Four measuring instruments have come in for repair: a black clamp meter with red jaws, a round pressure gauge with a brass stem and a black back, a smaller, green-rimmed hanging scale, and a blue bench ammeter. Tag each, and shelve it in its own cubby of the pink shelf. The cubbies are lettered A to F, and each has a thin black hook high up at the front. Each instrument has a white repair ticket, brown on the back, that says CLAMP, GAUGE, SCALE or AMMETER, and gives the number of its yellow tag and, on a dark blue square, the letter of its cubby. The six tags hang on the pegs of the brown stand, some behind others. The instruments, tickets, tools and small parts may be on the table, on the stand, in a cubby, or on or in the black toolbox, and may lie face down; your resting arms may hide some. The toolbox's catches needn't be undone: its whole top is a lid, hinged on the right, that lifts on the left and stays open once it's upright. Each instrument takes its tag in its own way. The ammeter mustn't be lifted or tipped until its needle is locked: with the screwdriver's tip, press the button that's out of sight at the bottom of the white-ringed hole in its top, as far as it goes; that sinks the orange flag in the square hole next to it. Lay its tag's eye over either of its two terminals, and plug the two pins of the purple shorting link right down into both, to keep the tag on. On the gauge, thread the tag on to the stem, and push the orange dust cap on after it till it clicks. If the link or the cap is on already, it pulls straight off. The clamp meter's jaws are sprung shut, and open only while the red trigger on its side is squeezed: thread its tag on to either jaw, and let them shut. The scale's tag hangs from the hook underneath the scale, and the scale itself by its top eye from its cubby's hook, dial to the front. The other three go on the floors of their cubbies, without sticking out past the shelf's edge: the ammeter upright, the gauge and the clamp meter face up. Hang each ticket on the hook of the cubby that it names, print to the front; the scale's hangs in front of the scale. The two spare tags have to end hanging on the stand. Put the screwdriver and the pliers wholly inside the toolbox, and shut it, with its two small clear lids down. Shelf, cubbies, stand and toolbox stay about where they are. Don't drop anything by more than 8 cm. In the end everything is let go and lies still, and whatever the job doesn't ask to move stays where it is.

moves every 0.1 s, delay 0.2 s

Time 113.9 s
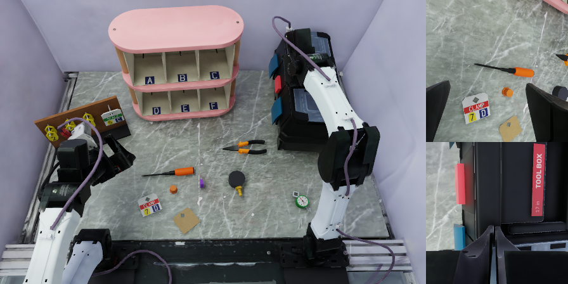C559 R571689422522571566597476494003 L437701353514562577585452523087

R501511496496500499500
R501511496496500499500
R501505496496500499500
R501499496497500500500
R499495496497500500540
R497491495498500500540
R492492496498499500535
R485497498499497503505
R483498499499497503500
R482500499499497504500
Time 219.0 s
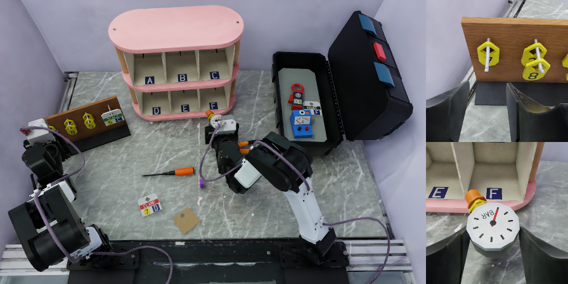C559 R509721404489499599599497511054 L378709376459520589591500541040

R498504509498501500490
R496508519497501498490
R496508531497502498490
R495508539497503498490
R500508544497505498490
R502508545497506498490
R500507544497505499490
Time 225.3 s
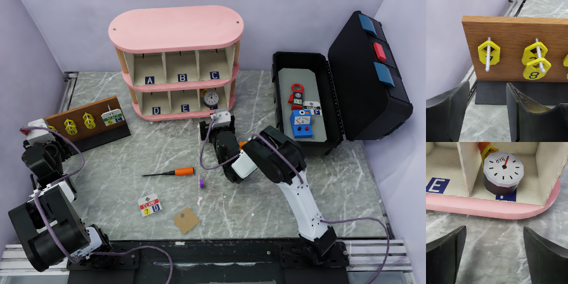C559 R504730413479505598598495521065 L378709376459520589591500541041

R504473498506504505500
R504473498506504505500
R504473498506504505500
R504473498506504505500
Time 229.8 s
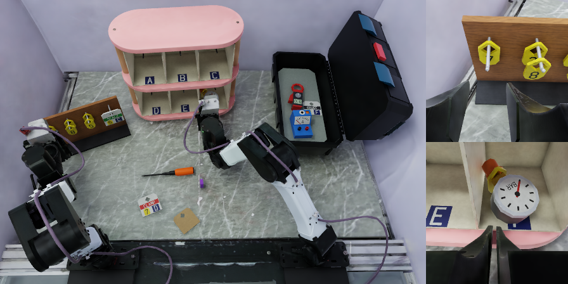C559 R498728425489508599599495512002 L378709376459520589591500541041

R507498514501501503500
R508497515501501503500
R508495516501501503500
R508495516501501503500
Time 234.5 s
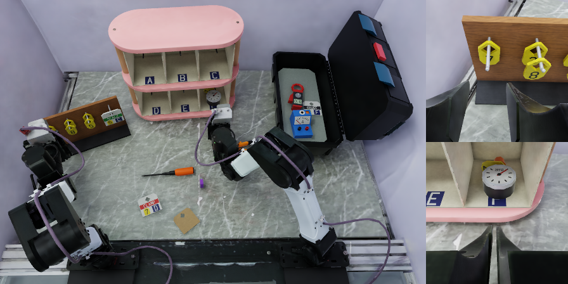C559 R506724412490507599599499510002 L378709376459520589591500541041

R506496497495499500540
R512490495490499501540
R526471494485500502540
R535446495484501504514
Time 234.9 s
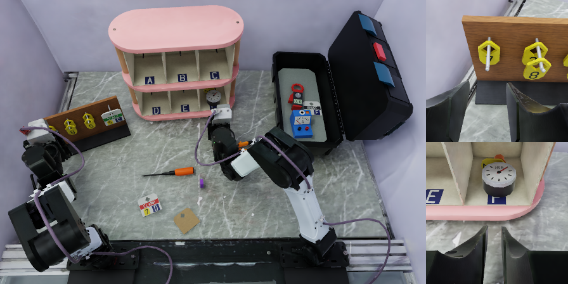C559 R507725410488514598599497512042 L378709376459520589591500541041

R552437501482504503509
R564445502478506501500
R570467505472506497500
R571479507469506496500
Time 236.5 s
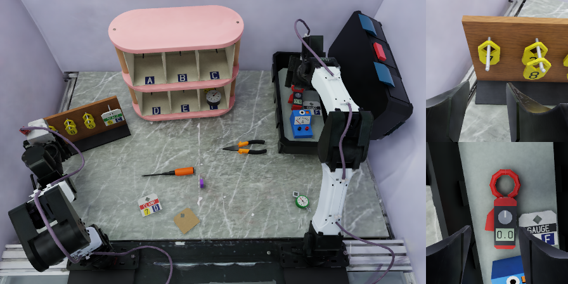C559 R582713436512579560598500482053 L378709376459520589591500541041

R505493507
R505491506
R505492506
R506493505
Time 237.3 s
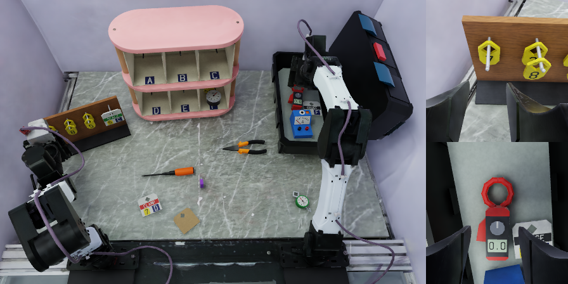C559 R584712438512578562599499483053 L378709376459520589591500541041

R500503499
R499502499
R499502499
hold
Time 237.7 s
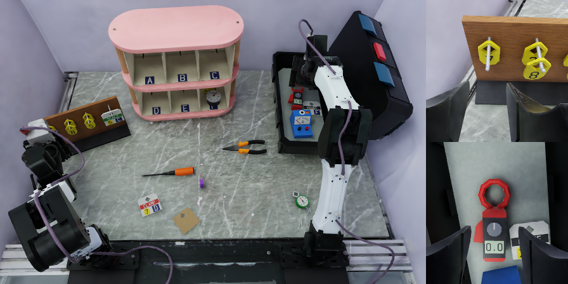C559 R584713438512578561598499483053 L378709376459520589591500541041

hold
R499503503502500500500
R500506506503500501500
R500510506503500501500
R500514506
R500518505
R501518505
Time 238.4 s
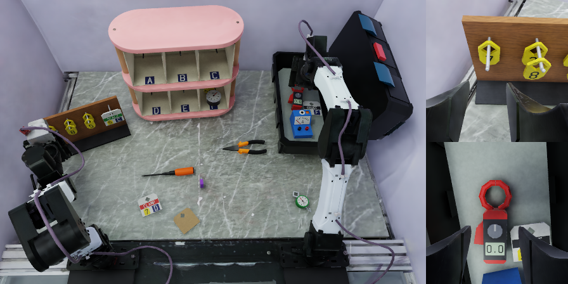C559 R584714439511578562599499483053 L378709376459520589591500541041

R501514505
R501511506
R502510506
R502510506
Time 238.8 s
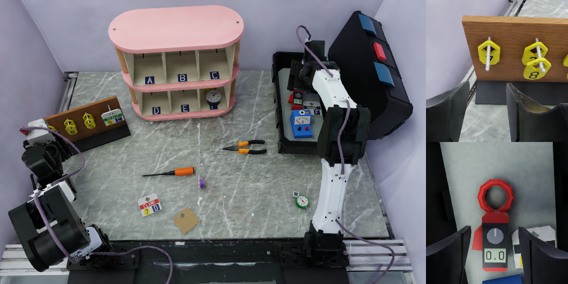C559 R584719439511578562599499483053 L378709376459520589591500541041

R502513504
R502514504500501500500
R502514503
R501511503
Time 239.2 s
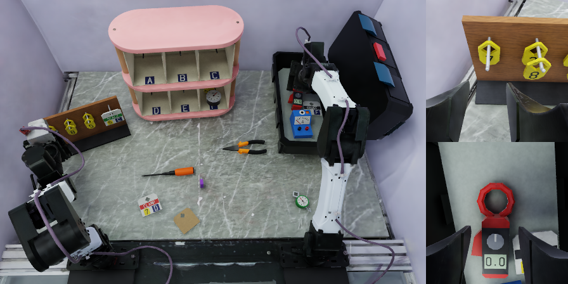C559 R584721440511578562599500483053 L378709376459520589591500541041

R501505504
R501500504
R501499504
R502500504
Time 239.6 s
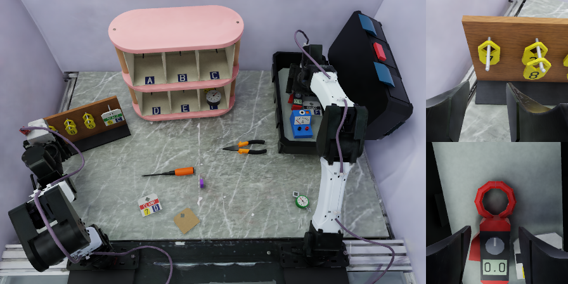C559 R584724439511579560599499483053 L378709376459520589591500541041

R502499504
R502500503
R501501501
R501502500
hold
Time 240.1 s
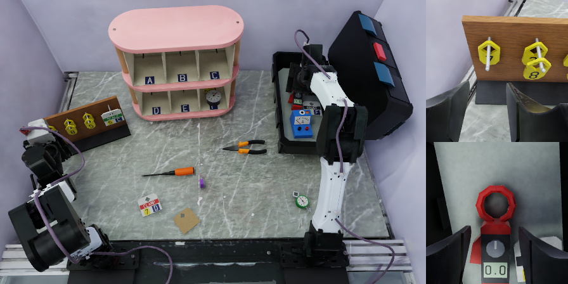C559 R584723441511578562599500483053 L378709376459520589591500541041

hold
hold
hold
R501500499500500500460
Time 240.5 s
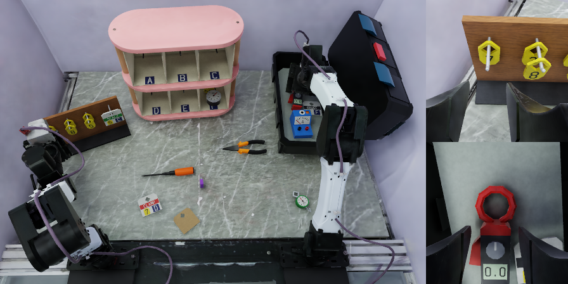C559 R584724441511577562599500483053 L378709376459520589591500541041

R501500499500500500460
R501499499500500500460
R500500499500500500467
R500500499500500500467
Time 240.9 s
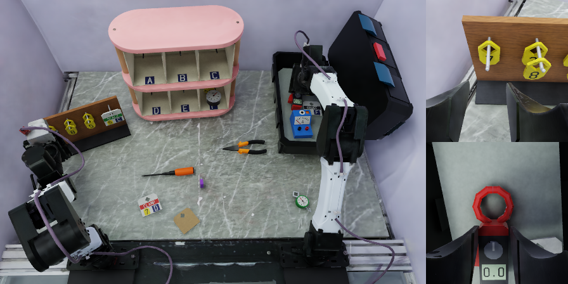C559 R584724441511577562599500483034 L378709376459520589591500541041

R500500499500500500467
R500490493497500500490
R500481487494500500490
R500465488494500500490
R500448490495500500490
R500437501501500500490
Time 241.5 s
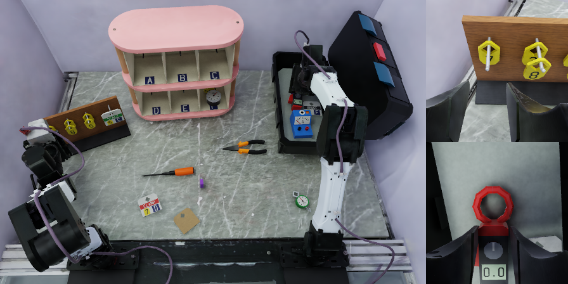C559 R585721439511580559599499483034 L378709376459520589591500541041

R500438507505500500490
R499464502
R499487497
R489495489498493500490
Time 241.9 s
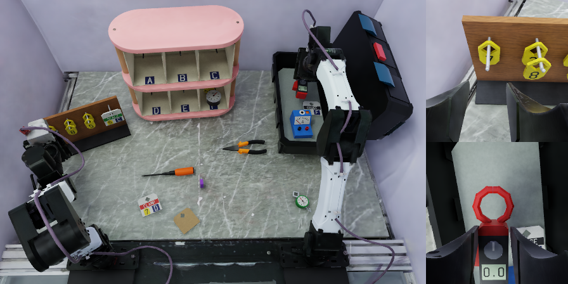C559 R585702442511575565599500483034 L378709376459520589591500541041

R479490485500486499490
R464484469501479499490
R452468457504474500490
R440454452508471501490
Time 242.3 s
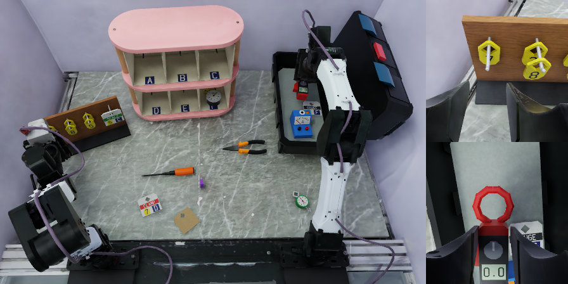C559 R584710436509581558599498488034 L378709376459520589591500541041

R431449453511468502490
R428460455511467502490
R429476454508467502490
R430488456507467502490
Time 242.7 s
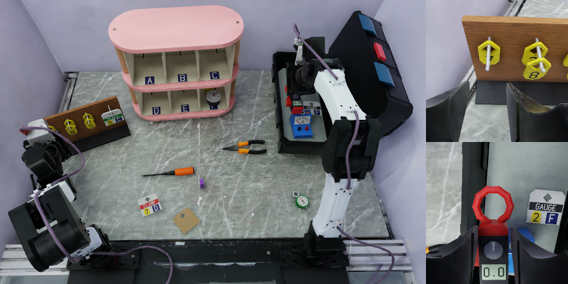C559 R566702417491580560599498517034 L378709376459520589591500541041

R430492457506467502490
R428493459508466503490
R427493461509466503490
R426497463509466504490
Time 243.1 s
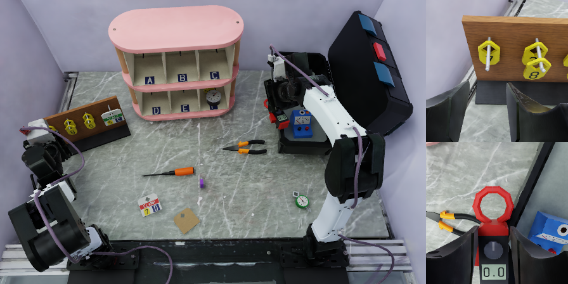C559 R550705404477581555591499541034 L378709376459520589591500541041

R426500465508466504490
R427507467507466505490
R428512467506467505490
R432515471506470505490
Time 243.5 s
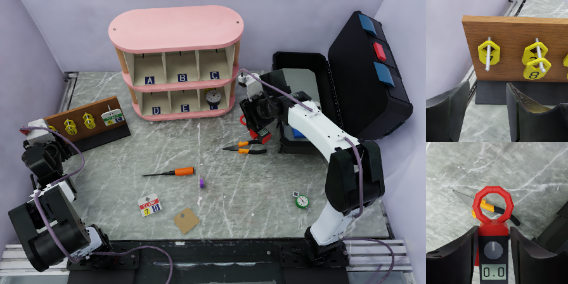C559 R530711392461579546575498566034 L378709376459520589591500541041

R434518475505473505490
R441523481503479504490
R447529483501484503490
R458531482499488502490
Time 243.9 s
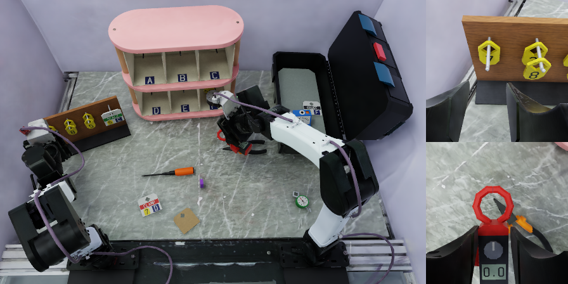C559 R511720382449578536555498583034 L378709376459520589591500541041

R465529481498490501490
R476516488499493502490
R482505493500496502490
R487497497501497503490
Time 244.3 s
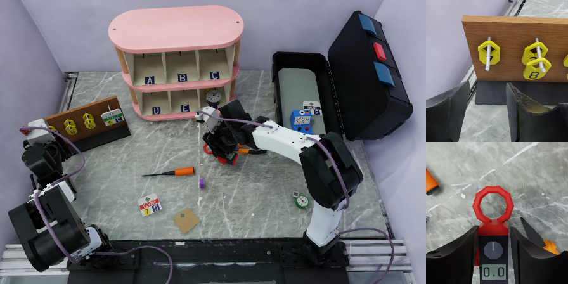C559 R504729378448580530548499587034 L378709376459520589591500541041

R488494498501497503490
R489495497500497503490
R489496496500497502490
R490496496500498502490
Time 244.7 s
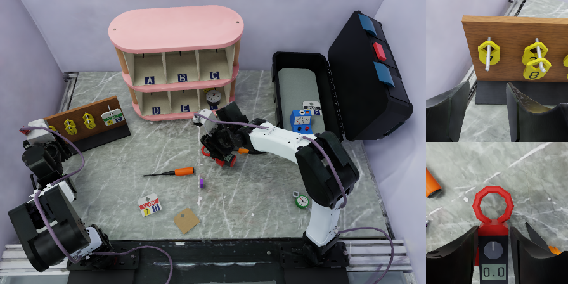C559 R504730378447579530548499588034 L378709376459520589591500541041

R491496497
R494496500
R497496502
R498496503
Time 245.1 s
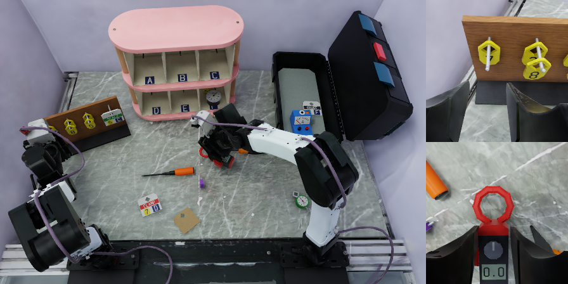C559 R502729376446579529546499589034 L378709376459520589591500541041

R498496503
R499497503
R499498503
hold
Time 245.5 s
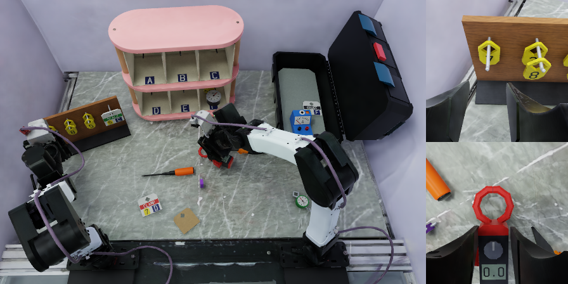C559 R501729377445579529546500589034 L378709376459520589591500541041

hold
hold
hold
hold
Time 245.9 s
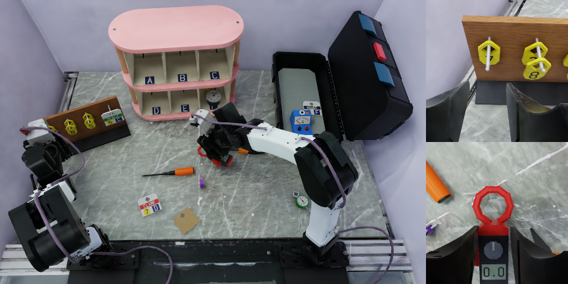C559 R501729377445578529546500589034 L378709376459520589591500541041

R499506502501501501490
R498510504503501501490
R498512505504502502490
R501515501502501500490
R505518497
R507519495498501497490
R509520493498501496490
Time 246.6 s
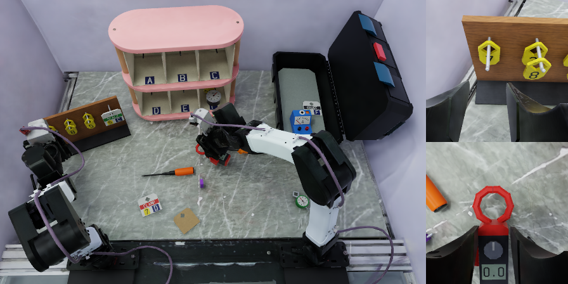C559 R499730379443576532547498588034 L378709376459520589591500541041

R509520492497501496490
R509518492498501496490
R509516493498501497490
R508513493498501497490
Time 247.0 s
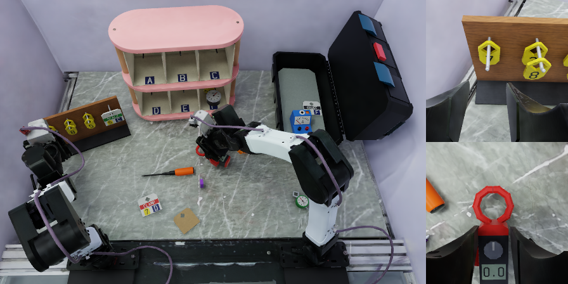C559 R499732379444576531547499588034 L378709376459520589591500541041

R508512493499501497490
R508511494499501497490
R508511494499501497490
R507509495499501497490
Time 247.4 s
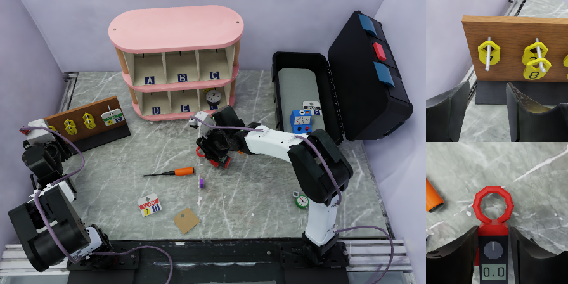C559 R499733379444577531547499588034 L378709376459520589591500541041

R504505498
R502502500
hold
hold
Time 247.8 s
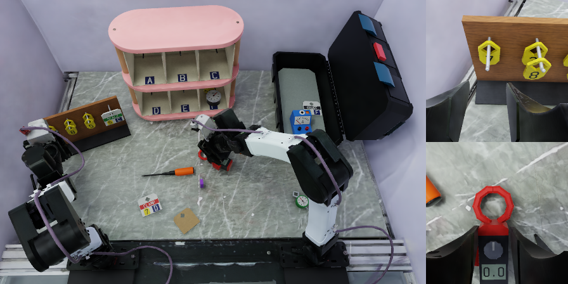C559 R501735378446578531548499588034 L378709376459520589591500541041

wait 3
R499500499500500500517
R499500499500500500517
R499500499500500500516
hold
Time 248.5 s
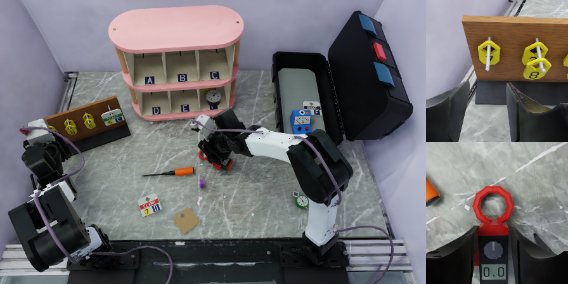C559 R501736377446578531548498588048 L378709376459520589591500542041

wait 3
R507490495499500500500
R512480491498501500500
R507466493500502504526
R500452497502503508526
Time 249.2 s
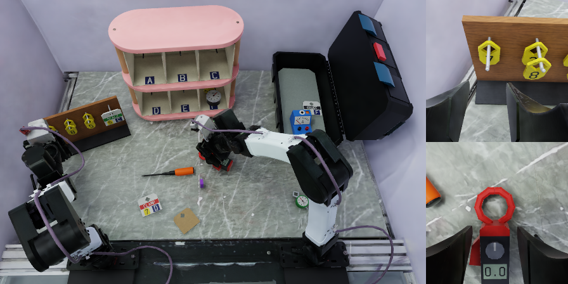C559 R502735376446579530548499588054 L378709376459520589591500542041

R489449501504503511519
R482455501504502513500
R474457503504500514500
R465453505506499517500
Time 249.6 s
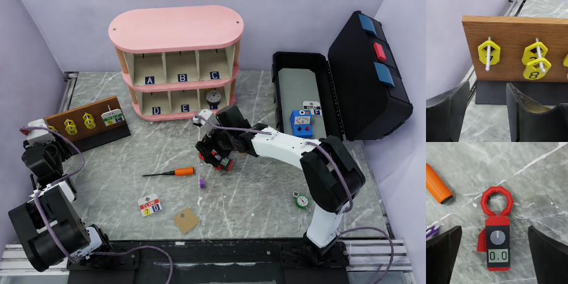C559 R500724376442573535551500586076 L378709376459520589591500542041

R467449505510497520500
R471447505513496523500
R483454502514496523500
R494467497512497522500
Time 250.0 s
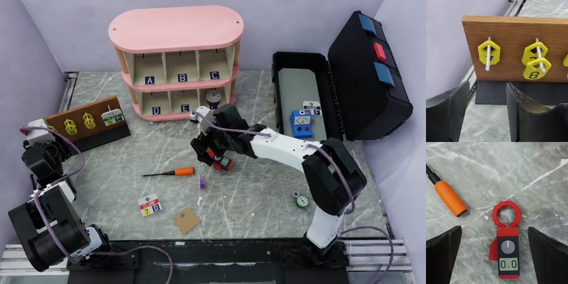C559 R494718376434565537551502586076 L378709376459520589591500542041

R502478495511497519500
R505482497511497518500
R508483500511498517500
R511482503511499516500
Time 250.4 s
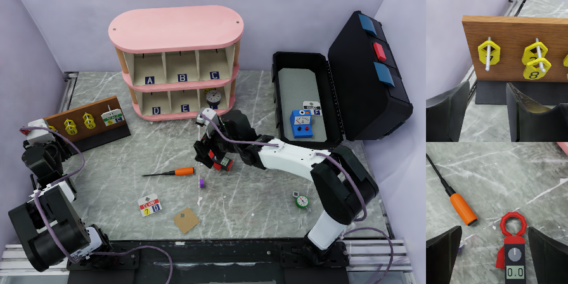C559 R495718372424552540548503588076 L378709376459520589591500542041

R512483504511498514500
R512485503510498513500
R514489502509498510500
R516494501508499508500
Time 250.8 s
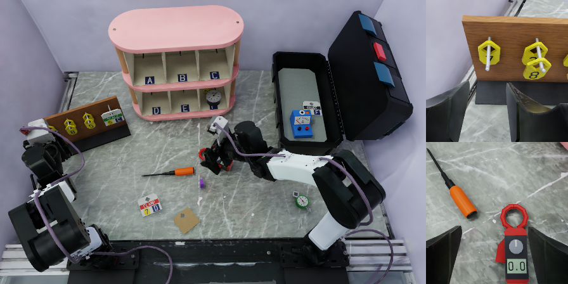C559 R499720371421544542549503587076 L378709376459520589591500542041

R514492502508499507500
R510490503508498507500
R507486504509497507500
R506486504509497507500
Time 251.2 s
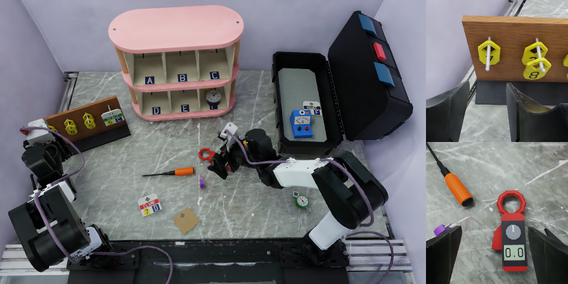C559 R505724369420540544549504587076 L378709376459520589591500542041

R507489503508497506500
R508491502508498506500
R508493502508498505500
R508494502508497505500
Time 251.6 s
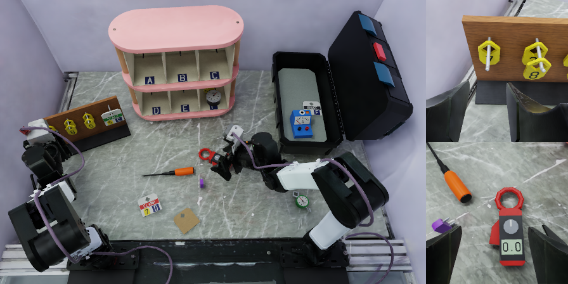C559 R507724369418536544549503587076 L378709376459520589591500542041

R508495502507497504500
R508497503507497504500
R508499501506497503500
R509500501506497503500
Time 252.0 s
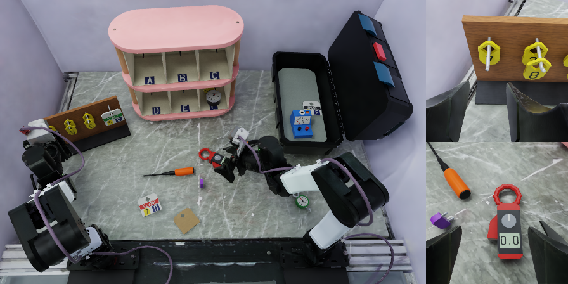C559 R509724368417532545548502587076 L378709376459520589591500542041

R509499501507497503500
R509499502507498503500
R509500501507498503500
R509500501507497503500
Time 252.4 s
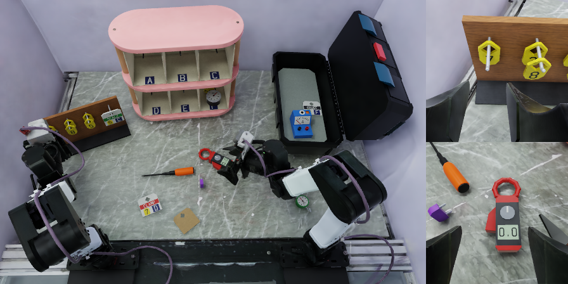C559 R512726367416530545548502588076 L378709376459520589591500542041

R509499501507497503500
R509498502507497503500
R507498501506498502500
R506499501505498501500
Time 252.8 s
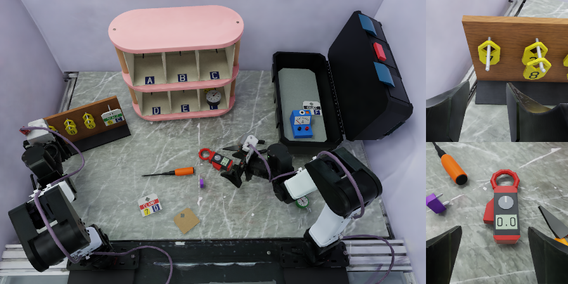C559 R515729366415528545548502588076 L378709376459520589591500542041

R505501501504498501500
R506503501503498500500
R507505501502499500500
R506503500
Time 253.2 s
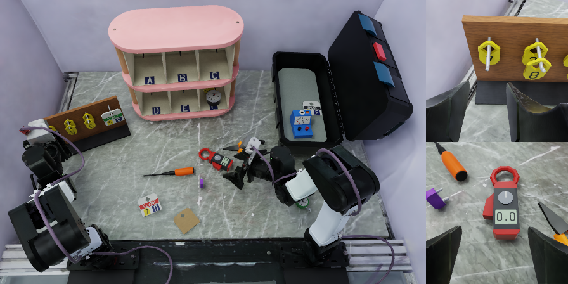C559 R516730365415527545548502588076 L378709376459520589591500542041

R504500501503499500500
R503498502503498500500
R502496503503498500500
R502496503503498500500
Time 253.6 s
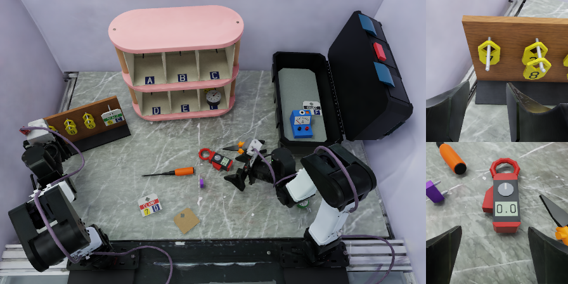C559 R517732365415528545548503588076 L378709376459520589591500542041

R502497504503499500500
R501497503503499500500
R500497503
R499497502
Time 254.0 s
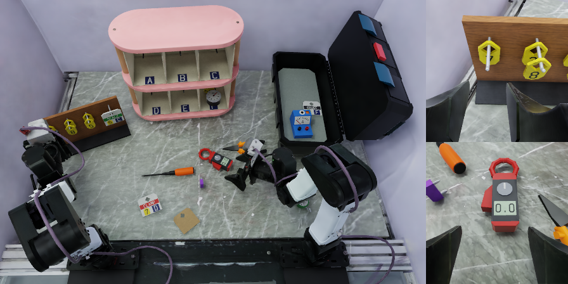C559 R518731365415527545547502588076 L378709376459520589591500542041

R499497502
R499497502
R499498502
R499498502
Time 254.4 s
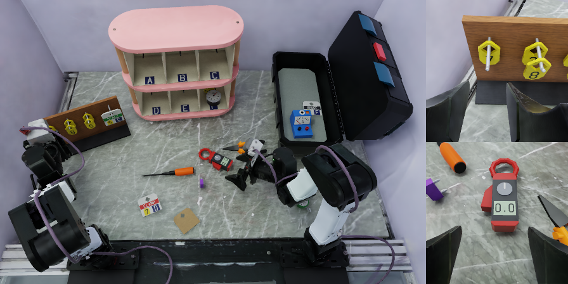C559 R518731365415527545547501588076 L378709376459520589591500542041

R499498502
R499499502
R500499502
hold
R497499505502501501500
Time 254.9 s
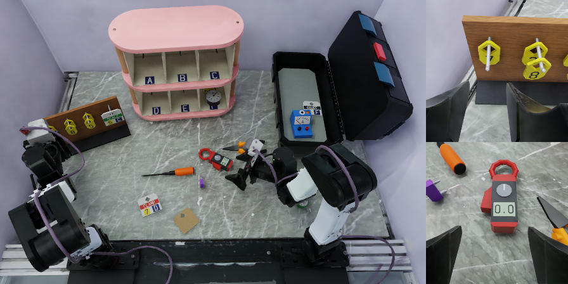C559 R518731365415526545547500588076 L378709376459520589591500542041

R494499509503502501500
R491502510503502501500
R490505509
R489507507500502500500
R488508505
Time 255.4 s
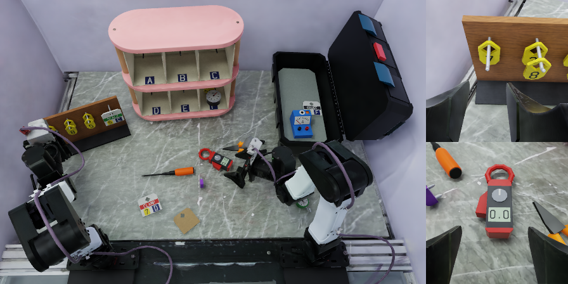C559 R516731368415524546547498588076 L378709376459520589591500542041

R491506504
R492506504
R493506503
R492506503
